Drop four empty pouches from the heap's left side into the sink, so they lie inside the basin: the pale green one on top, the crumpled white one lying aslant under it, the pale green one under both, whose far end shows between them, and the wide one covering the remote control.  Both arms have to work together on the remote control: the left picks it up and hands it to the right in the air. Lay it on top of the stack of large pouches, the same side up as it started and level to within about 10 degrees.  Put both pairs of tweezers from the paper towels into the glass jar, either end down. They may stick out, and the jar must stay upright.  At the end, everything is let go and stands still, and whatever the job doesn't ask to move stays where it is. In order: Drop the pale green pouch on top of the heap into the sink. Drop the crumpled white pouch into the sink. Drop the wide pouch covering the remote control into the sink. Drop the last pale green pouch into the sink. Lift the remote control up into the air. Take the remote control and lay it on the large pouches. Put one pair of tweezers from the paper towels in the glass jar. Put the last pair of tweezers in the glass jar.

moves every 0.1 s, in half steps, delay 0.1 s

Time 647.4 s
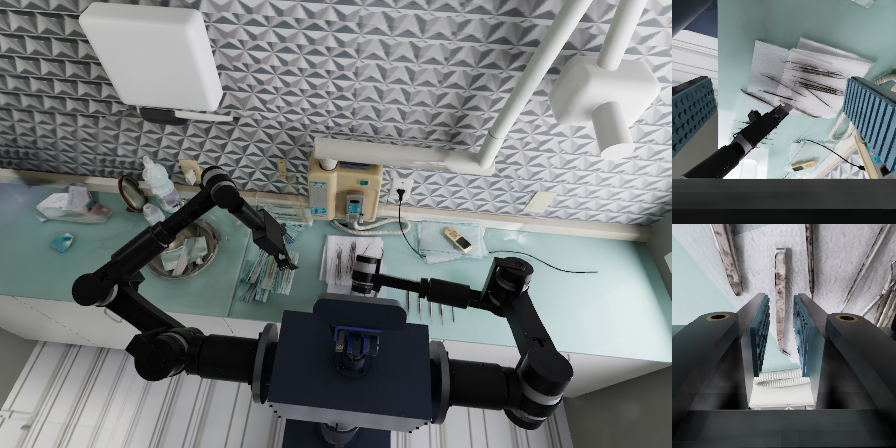C556 R540818408522582553408500539016 L470754392537593507482499598082

R502504502
R502504502
R502504502500502500500
R502504502
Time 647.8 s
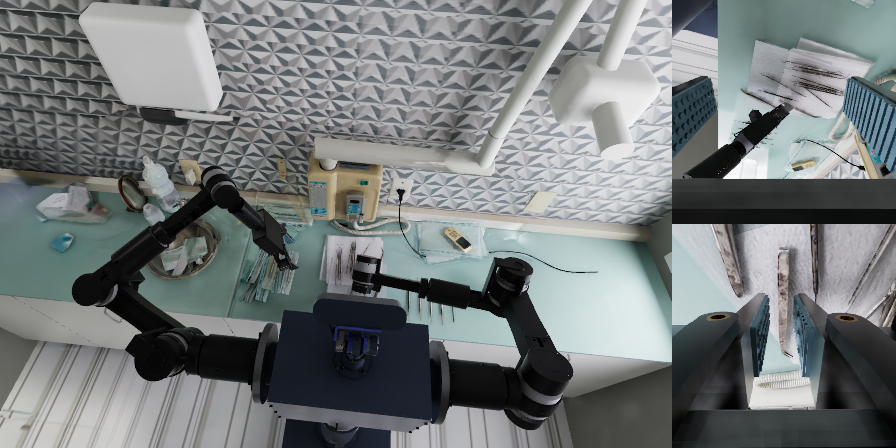C556 R541819409523582553408500540016 L470754392537593507482499598082

R502504502
R500504500
R500504500
R500504500
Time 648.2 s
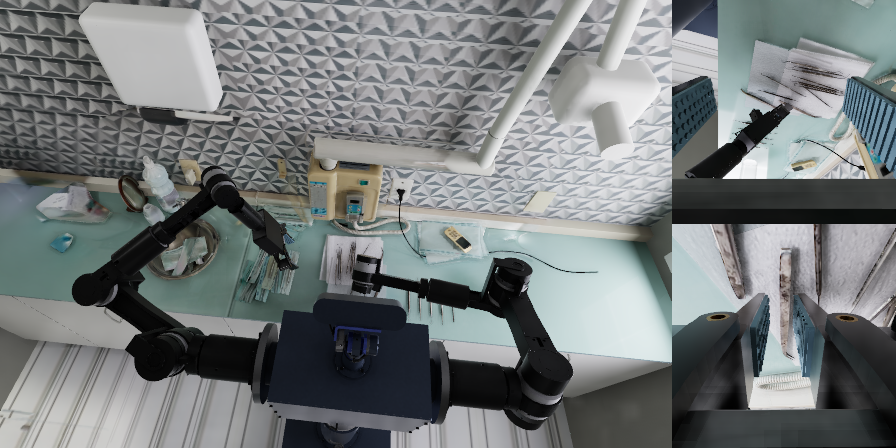C556 R541820409523582553408501540016 L470754392537593507482499598082

R500504500
R500506500
R500506500
R500504500
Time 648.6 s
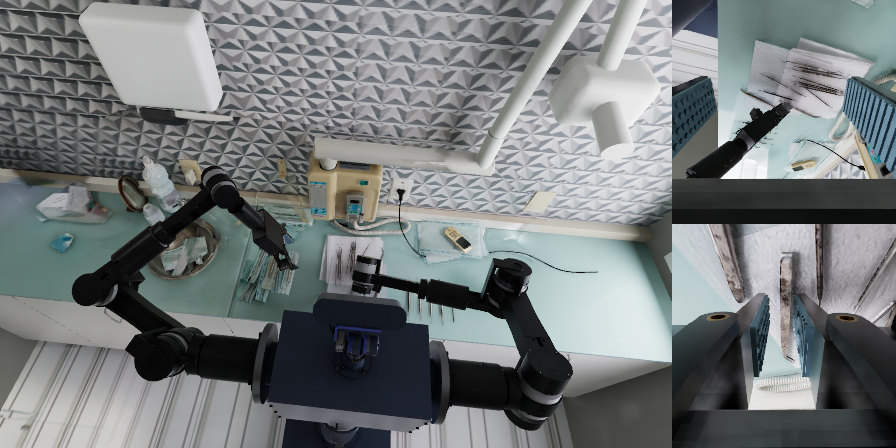C556 R541821409524582553408501540016 L470754392537593507482499598082

R500504500
R500504500
R500506500
R500506500
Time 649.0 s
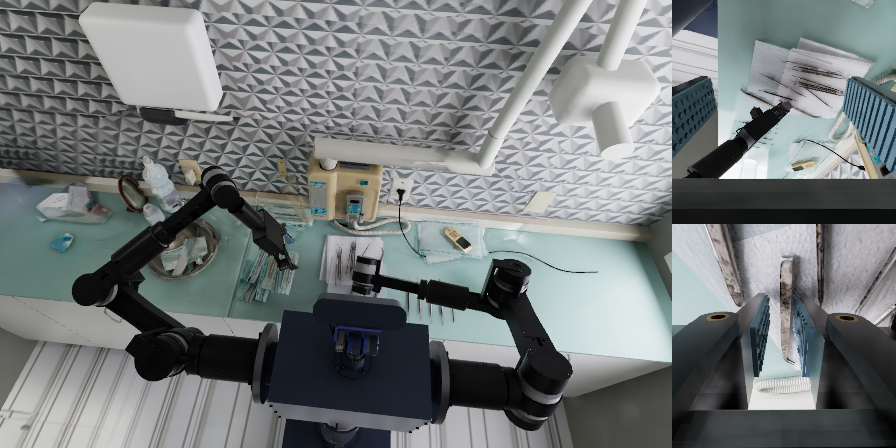C556 R541822409524582553408501540016 L470754392537593507482499598082

R500504500
R500504500
R500500500
hold
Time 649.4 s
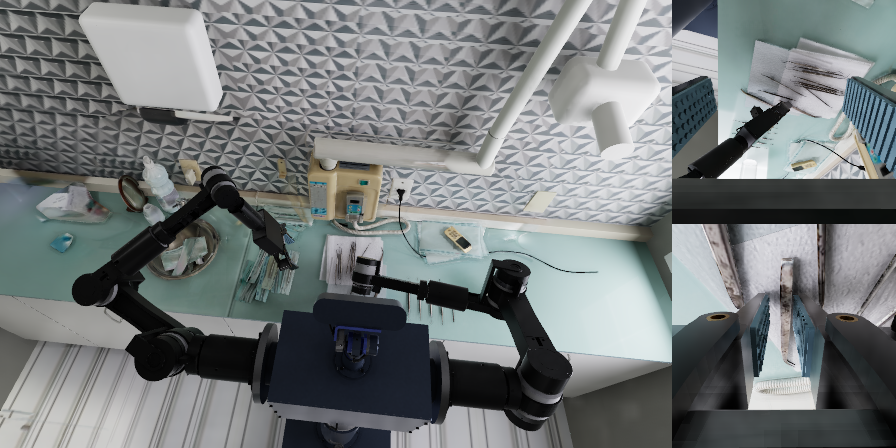C556 R541823409524582553408501540016 L470754392537593507482499598082

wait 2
R500498500
hold
R500498500500502500493
R500498500500502500493
R500500500500500500491
R502500500500500500494
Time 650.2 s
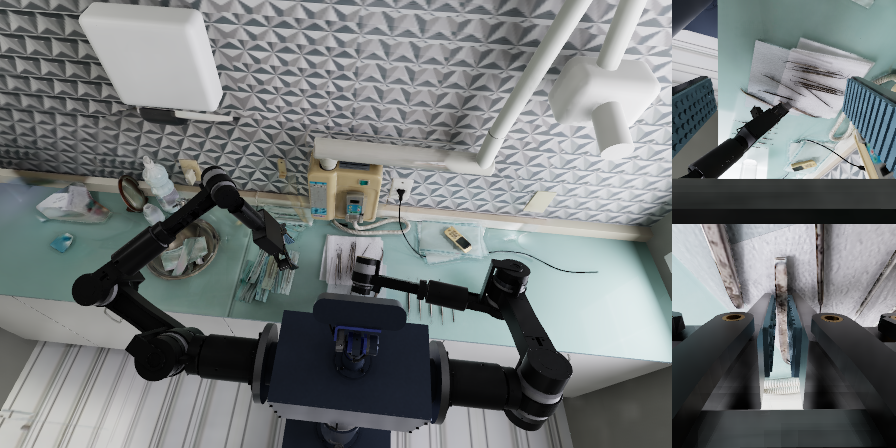C556 R541823409524582553409500540007 L470754392537593507482499598082

R502500500500500500495
R500498500500500500495
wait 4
R500470500
R500438500
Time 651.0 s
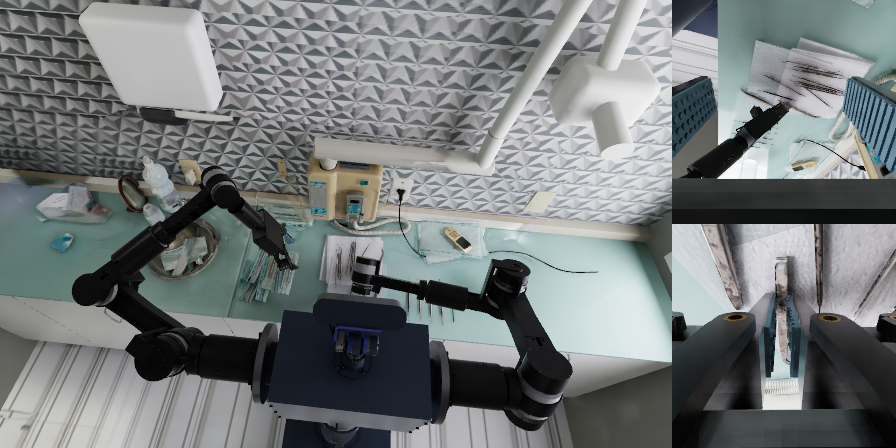C556 R541821409523582553408500540007 L470754392537593507482499598082

R529436493495510511494
R561444484488520521494
R575448484484522524494
R575448484486522524494
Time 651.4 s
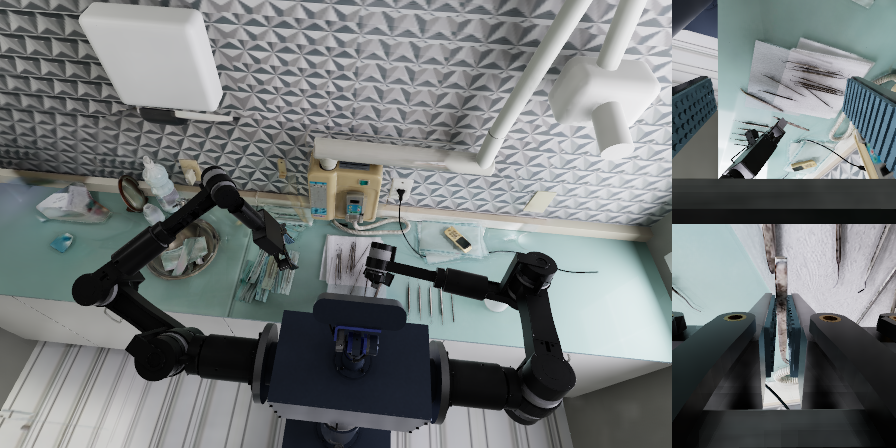C556 R550808405518588543414493550007 L470754392537593507482499598082

R577448484486522524494
R577450484487522526494
R577450484487524526494
R577450482484524524494
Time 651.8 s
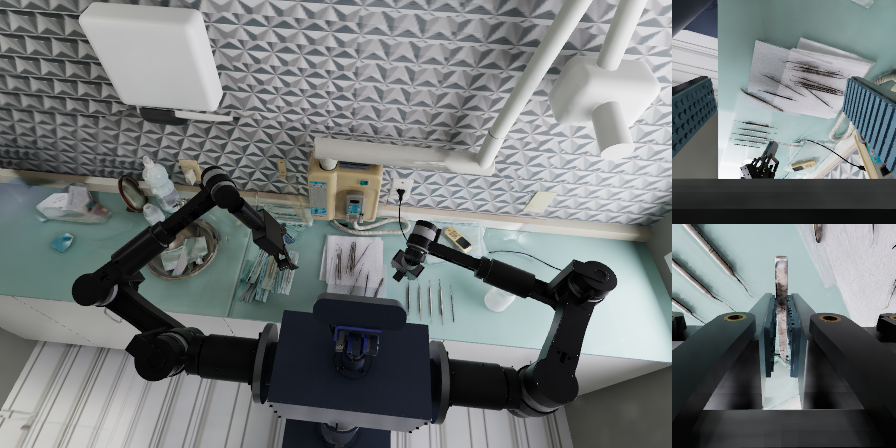C556 R564799401508594533425484564007 L470754392537593507482499598082

R575452482485524526494
R575452482487524526494
R574450480487524526494
R575450482487522526494
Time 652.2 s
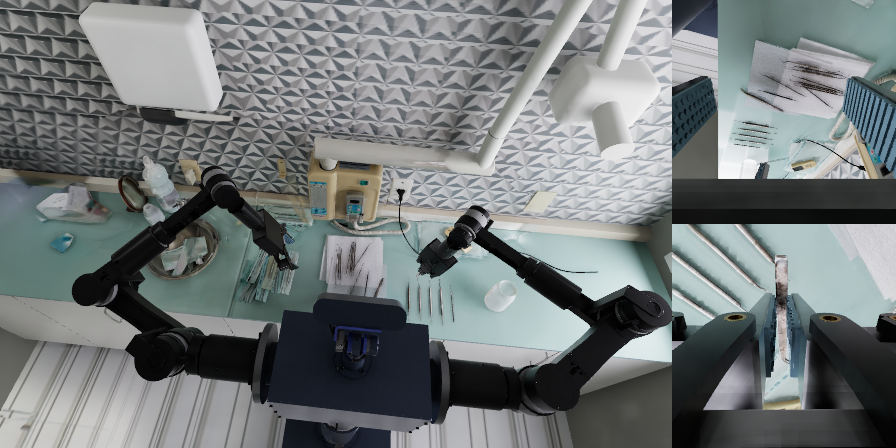C556 R580788397494598521440480577007 L470754392537593507482499598082

R575452482485522526494
R574452480485524526494
R574450480486524524494
R572452480486524524494
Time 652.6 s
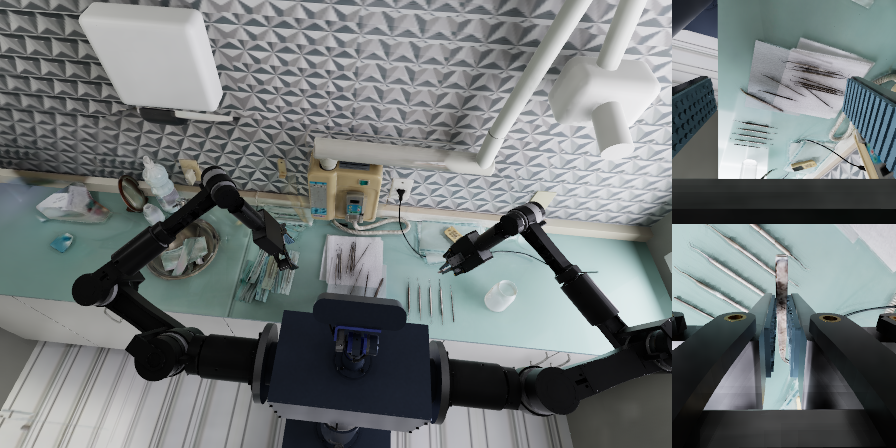C556 R595778392478597513458479588007 L470754392537593507482499598082

R572452480485524526494
R572452480485522526494
R572452480485522526494
R572452480485524526494
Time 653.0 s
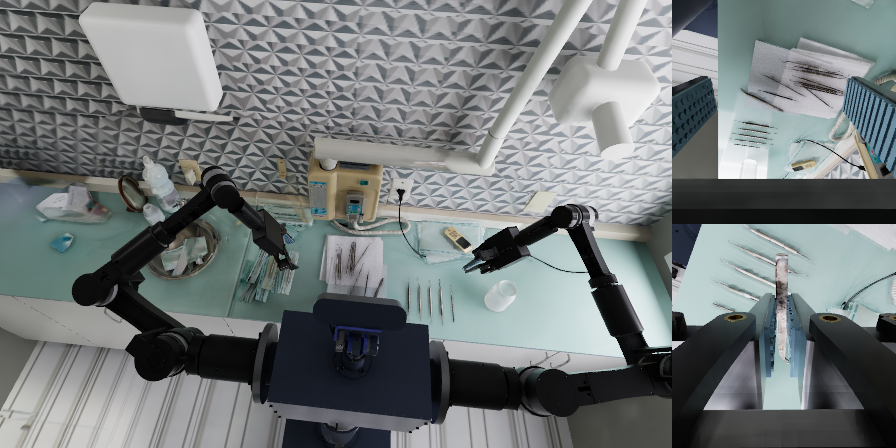C556 R611767388462592507477483596007 L470754392537593507482499598082

R572452480487524526494
R572452480486522524494
R572452480484522524494
R570452481485522526494
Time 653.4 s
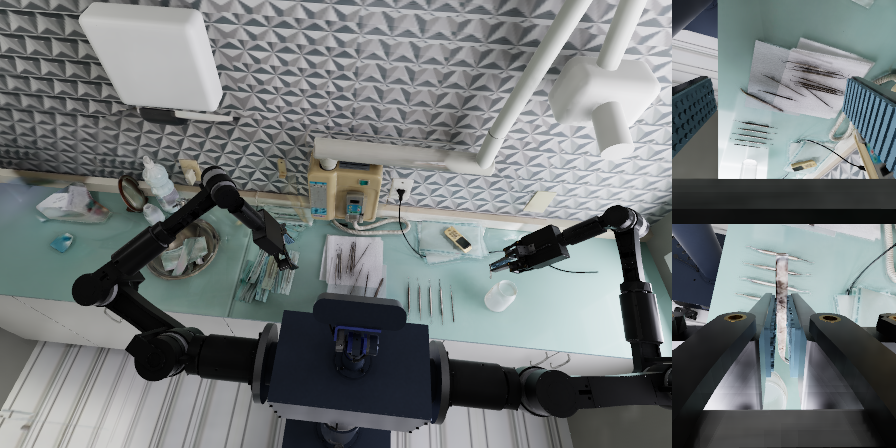C556 R627757384446584505497492600007 L470754392537593507482499598082

R570452481487522526494
R570452481487522526494
R539472488492512515494
R508494497
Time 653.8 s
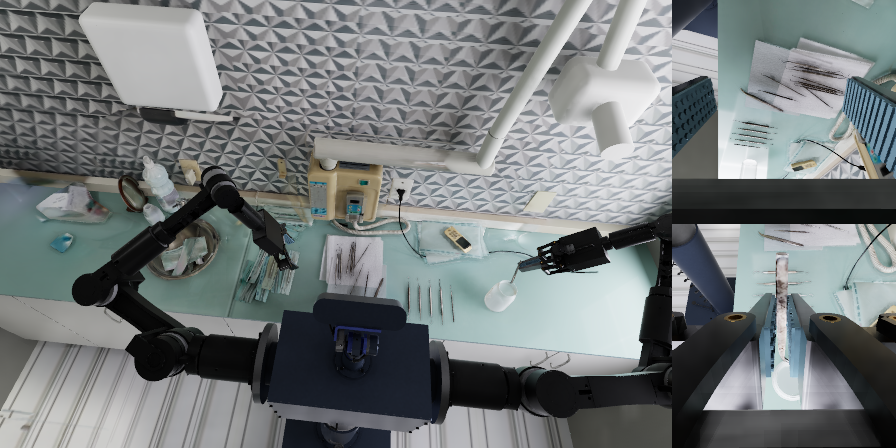C556 R641747379432573507512502599007 L470754392537593507482499598082

hold
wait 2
R503516506
R512560515500500504494
R522610520501498506494
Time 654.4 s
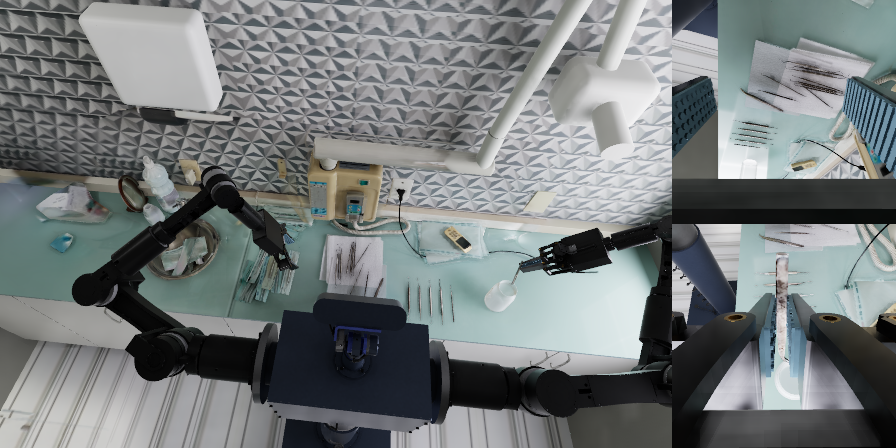C556 R643752381431572507512503599007 L470754392537593507482499598082

R530648515498500504494
R534660502
R533644489
R523594486
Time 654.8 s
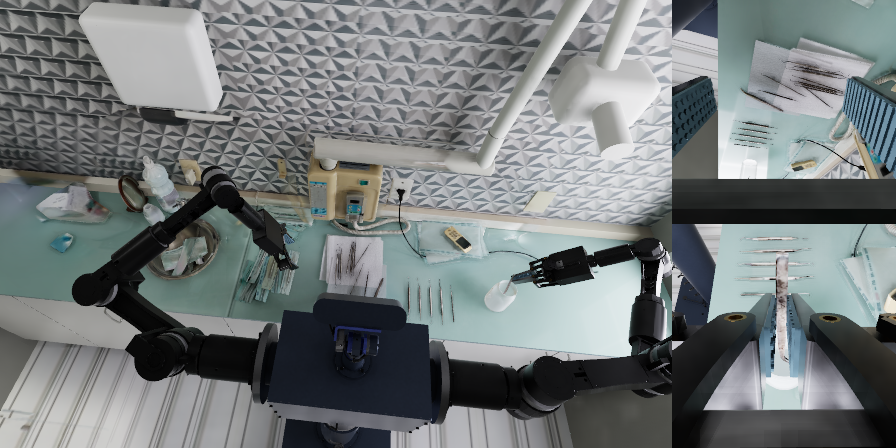C556 R649779382430571507512503599007 L470754392537593507482499598082

R507538491
R500508498
hold
hold
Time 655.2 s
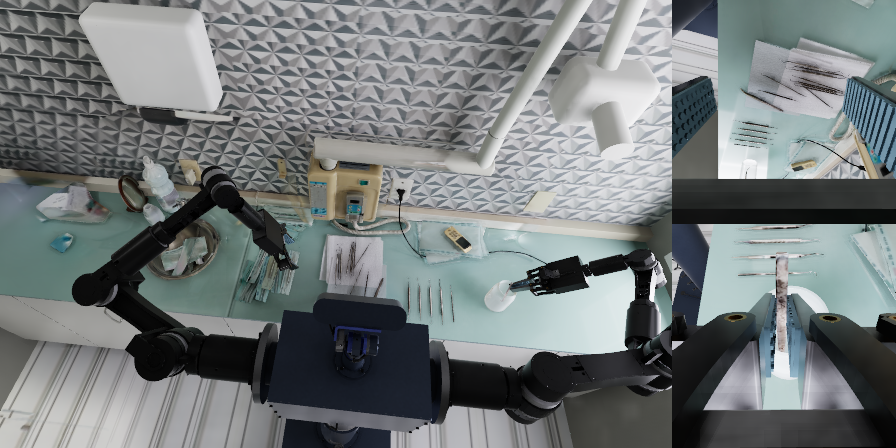C556 R651788381430571506513504599007 L470754392537593507482499598082

hold
R500500500500500500516
R500500500500500500516
R500500500500500500514
R500500500500500500505
hold
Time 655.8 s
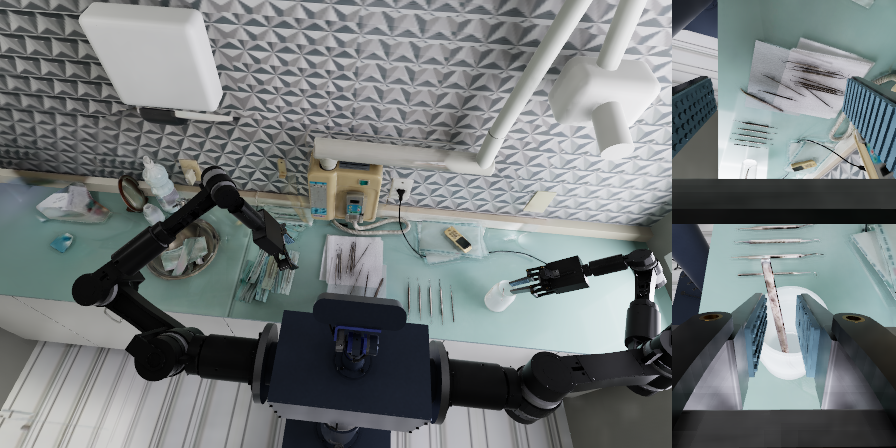C556 R651788381430571506513504599020 L470754392537593507482499598082

hold
hold
R516456498
R532412497
R480416500509492489500
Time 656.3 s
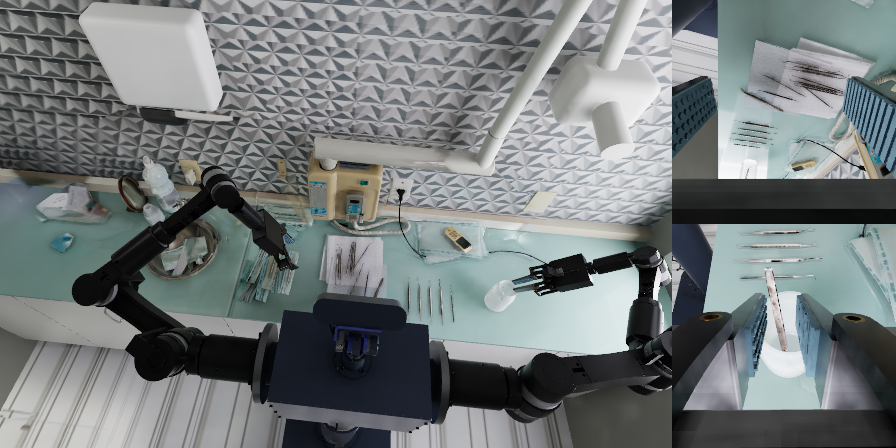C556 R653782381430571506512504599020 L470754392537593507482499598082

R424434500516482476500
R411440497517478472500
R411440499517476472500
R409438499517476474500
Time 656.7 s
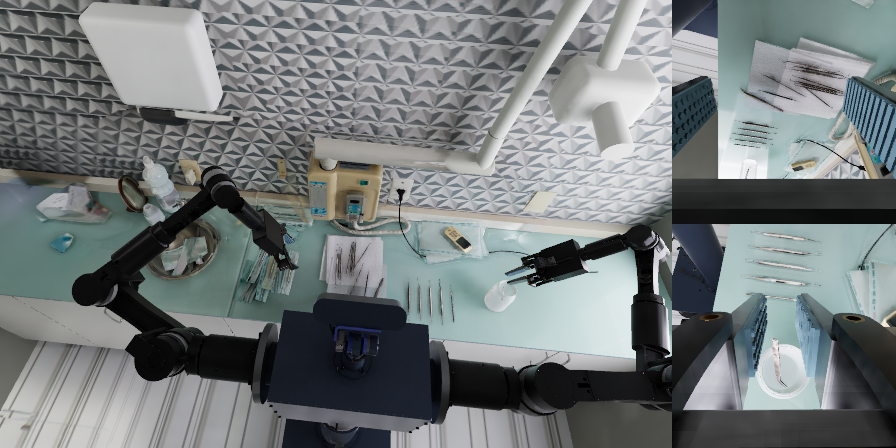C556 R638767380441581504498493600020 L470754392537593507482499598082

R407438500517478474500
R407438500517478472500
R409440499517476472500
R407440500517476472500
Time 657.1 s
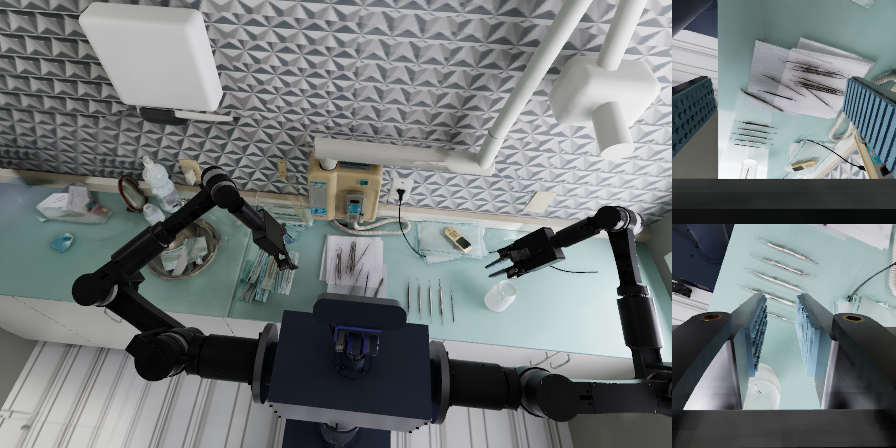C556 R618754380458590507480483597020 L470754392537593507482499598082

R407438500517476472500
R407438500515476472500
R405440500515476472500
R446466500510486485500
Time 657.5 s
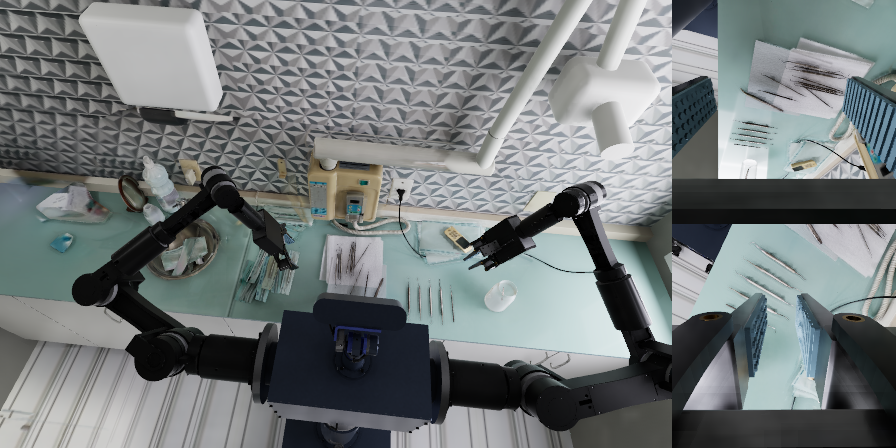C556 R598741380475596512460479589020 L470754392537593507482499598082

R488492501
hold
hold
hold
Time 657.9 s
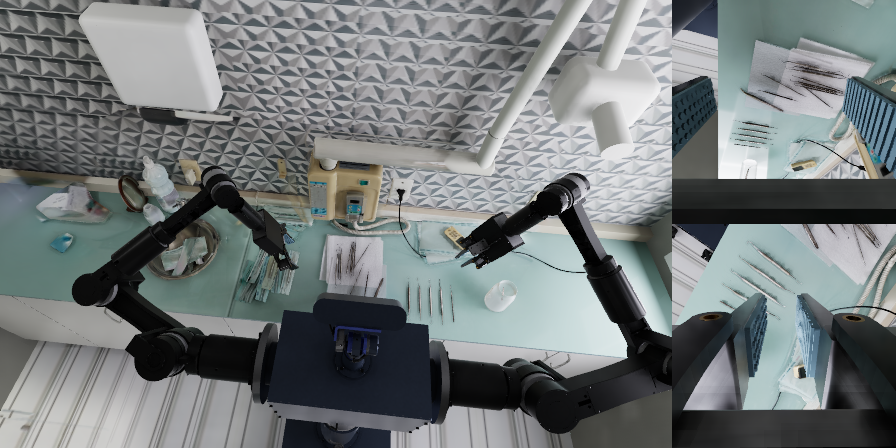C556 R593738380479597514455478586020 L470754392537593507482499598082

R502504502500500498500
R505520506497500492500
R509542511495500486500
R516562516494500481500
R518578520493498473500
